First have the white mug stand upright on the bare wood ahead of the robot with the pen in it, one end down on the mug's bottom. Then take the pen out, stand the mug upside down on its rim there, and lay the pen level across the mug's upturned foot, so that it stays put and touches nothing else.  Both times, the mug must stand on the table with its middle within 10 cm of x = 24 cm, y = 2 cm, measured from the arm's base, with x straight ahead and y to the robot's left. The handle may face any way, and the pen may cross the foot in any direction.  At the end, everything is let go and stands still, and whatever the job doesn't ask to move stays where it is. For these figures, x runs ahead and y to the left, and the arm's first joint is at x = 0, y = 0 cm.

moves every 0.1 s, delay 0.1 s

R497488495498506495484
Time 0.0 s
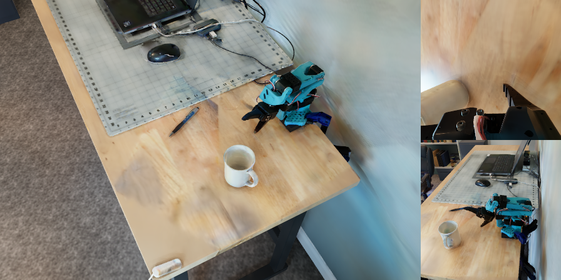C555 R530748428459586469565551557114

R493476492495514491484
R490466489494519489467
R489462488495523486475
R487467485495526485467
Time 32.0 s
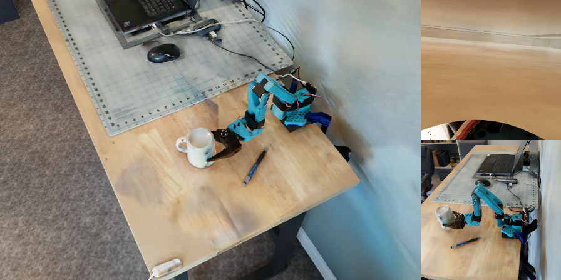C555 R497744407420510440560506420073

R496499497493500504490
R497500497496500504490
R498501498497500503490
R499501499
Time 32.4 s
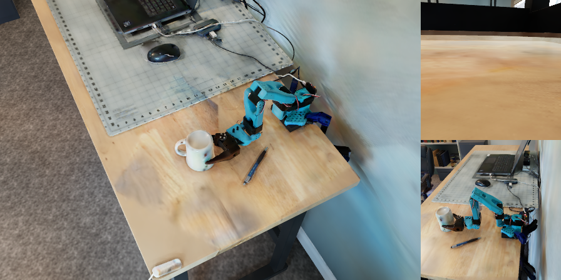C555 R496746406420502440560502420073

R499499499
R499498498
R499498499
R500498499
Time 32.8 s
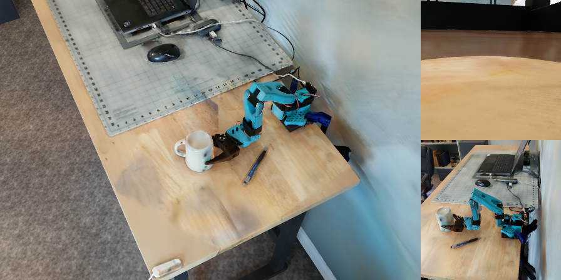C555 R495746406420500440560501420073

R499498499
R499498499
R499498500
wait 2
R500499499500500500516
R501500498500499500516
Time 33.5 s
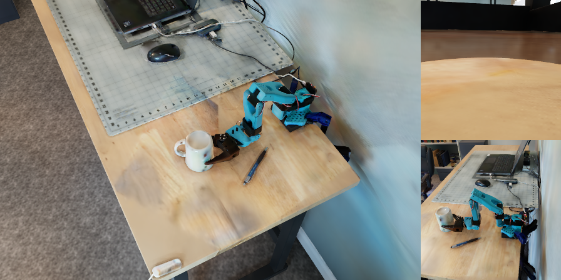C555 R495746406420500440560501420073

R502500498500499500529
R502501498501499499519
R502501499501499499511
hold
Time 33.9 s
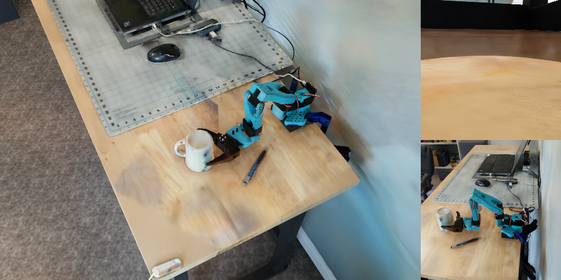C555 R496745405421500439561501421102

hold
hold
R507498506503500496500
R515495510506500492500
R523489516511500485492
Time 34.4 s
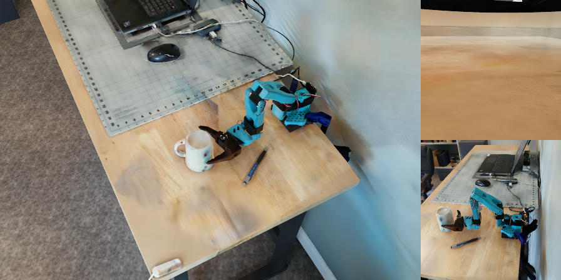C555 R497743406421501439561501421103

R526484519515500480492
R518491514510500487494
R515495506510498487482
R514498502510497486483
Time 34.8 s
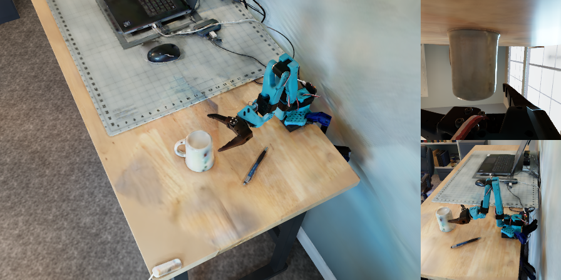C555 R505738411424527440562502422093

R515493500510496486489
R513497502511497486500
R515499492515493482479
R520504483522489475479
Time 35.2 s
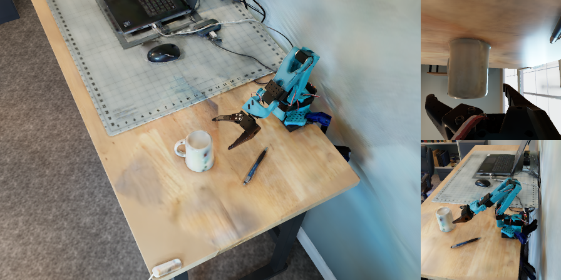C555 R511737411438555445567501426076

R520507479525487474471
R519512479528488474481
R517516476530488476481
R516521475531488477489
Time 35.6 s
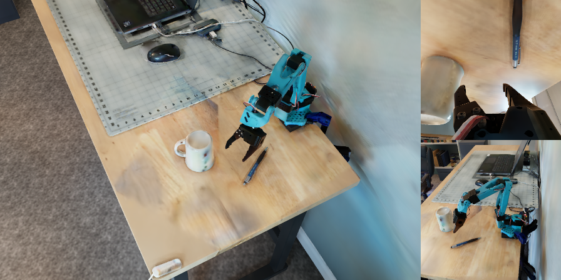C555 R520742403475591468580500440044

R512517480524491484490
R507512485517494490495
R503506492508497495500
R500502498
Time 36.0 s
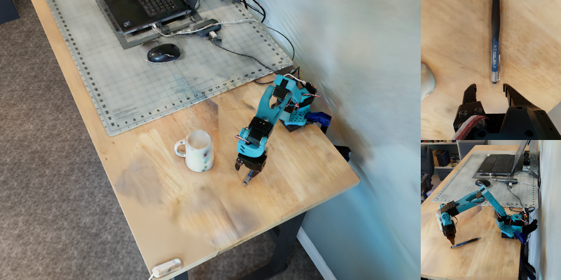C555 R525749396498600498587501450032

hold
hold
hold
R500507502
R499515503501501500500
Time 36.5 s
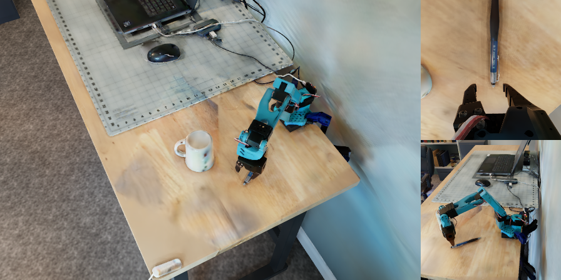C555 R525749396499600499587501451032

R499518504
R500516503
R500514503
R501510503
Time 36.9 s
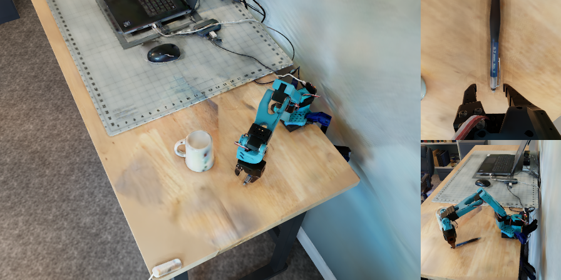C555 R525754395498600498587501451032

R501506503
R501504503
R500503503501501499467
R500503502501501499467
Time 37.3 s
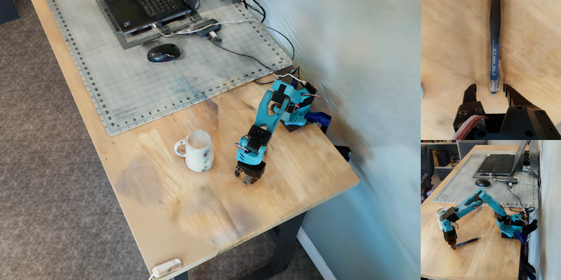C555 R525755395498600499587501451032

R501503502501500499480
R500503502501501499487
R501502502501501499487
R501502501501500500487
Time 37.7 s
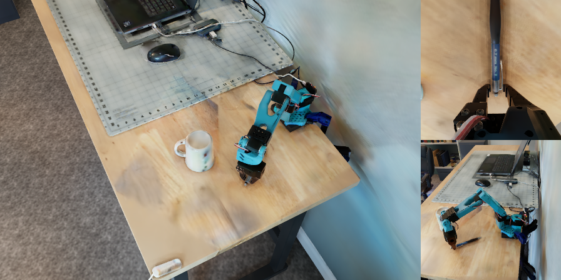C555 R525755396499600499587501451013

R500502502
R500502501
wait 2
R499489500499499500490
R498476499498498501490
R491459499492489505490
R485447499487480510490
R483444501487476513490
R482444501488475516490
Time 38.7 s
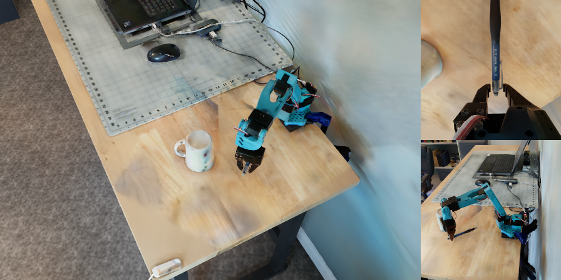C555 R522741397493599490595503468013

R480450501490473517490
R480459502495471518490
R479475503501467518490
R477486505505464517490
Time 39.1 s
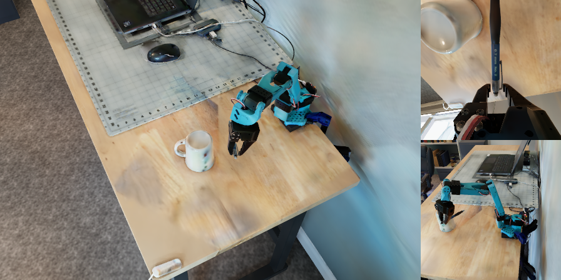C555 R514725397480595476597523510013

R473494505506469516490
R470497505505474516490
R475498504503483512490
R482498503501491508490
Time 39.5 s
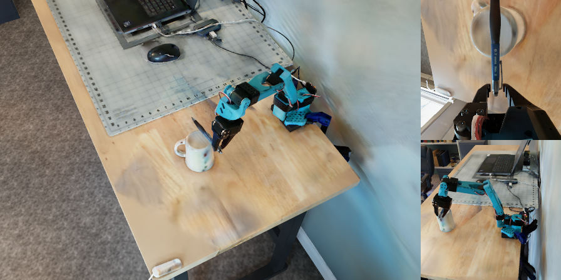C555 R504726400474593476578535552013

R490495501500495505490
R496493500498499504490
R499492500498499503490
R499493501
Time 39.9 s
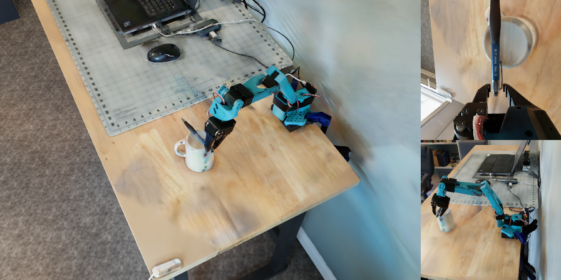C555 R500727400471592475574538556013

R499492500499499503490
R499492499498499503490
R500496500
R499496501
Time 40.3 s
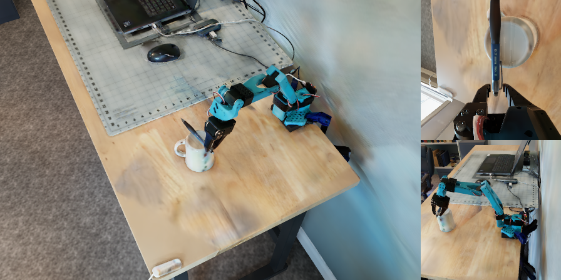C555 R500726399470592475573539556013

R499496500
hold
hold
hold
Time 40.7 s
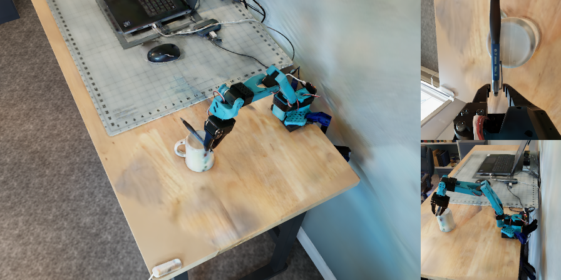C555 R500725399469592474572540556013

R503505499
R506510498499502498490
R505514498500502498490
R503513499
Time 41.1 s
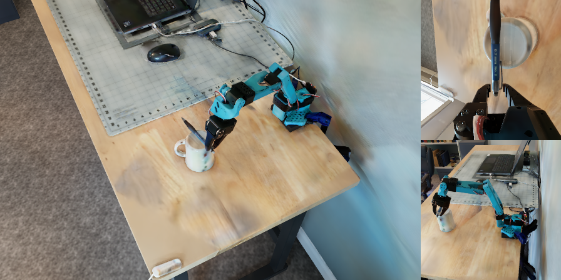C555 R500727400469592474573540556013

R503509499
R503507499
R502505498
R502503498
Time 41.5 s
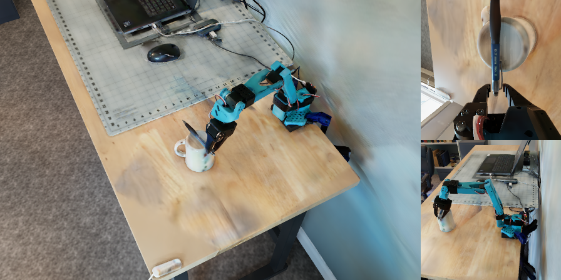C555 R501730400469592474573540555013

R502502499
R501502499
R502502499
R502502498
R501501498
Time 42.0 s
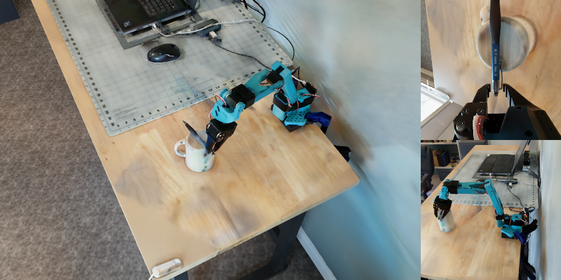C555 R501730400470592474573540555013

hold
hold
R501501500500501499514
R501500501500501500509
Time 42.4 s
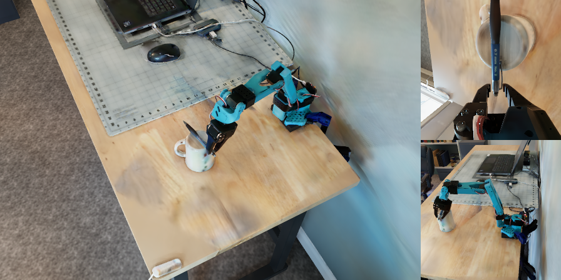C555 R501730400470592474574540555014

R502500501500500500516
R503501502500500500509
R504494503500500500506
R506487504
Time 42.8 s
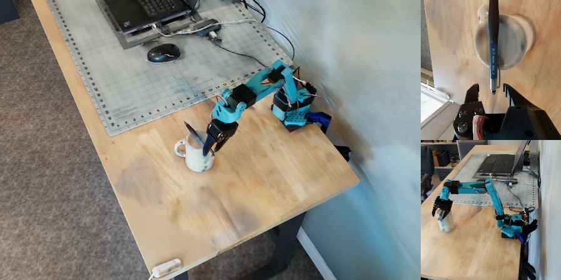C555 R502730400469591474574540554029

R508475506499500501500
R509466508498500503500
R507471506497500503500
R505479505
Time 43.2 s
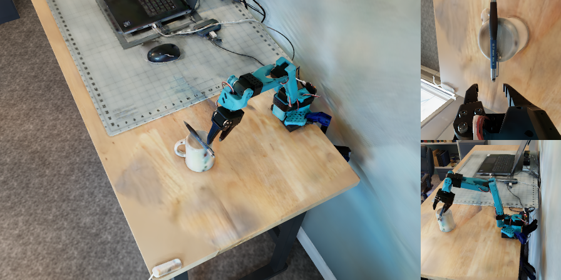C555 R505720403468591473573542554030

R503489503
R500496500
hold
hold
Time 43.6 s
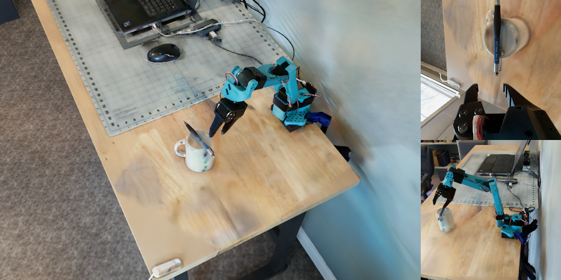C555 R506715404466589471572545553030

hold
hold
hold
hold
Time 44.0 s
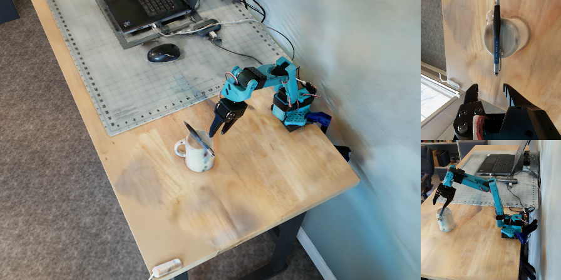C555 R506715404466590471572544553030

hold
hold
hold
hold
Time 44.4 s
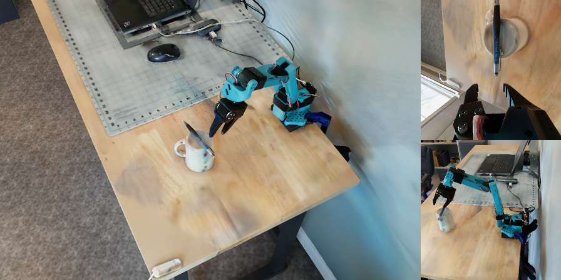C555 R506715404466590471572544553030

hold
hold
hold
hold
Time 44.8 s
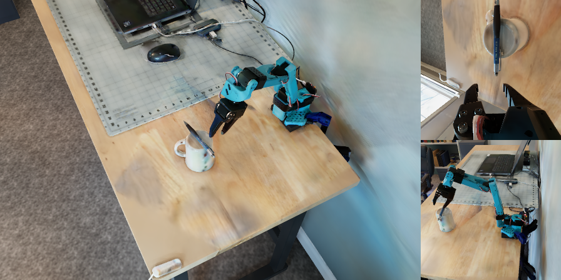C555 R506715404466590471572544553030

hold
hold
hold
hold
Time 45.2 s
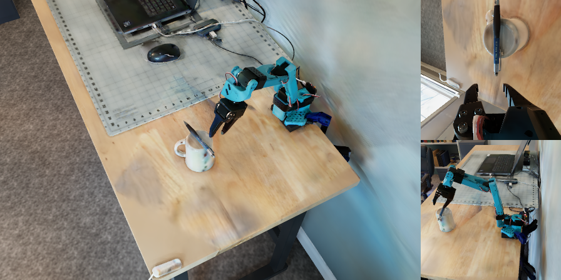C555 R506715404466590471572544553030

done
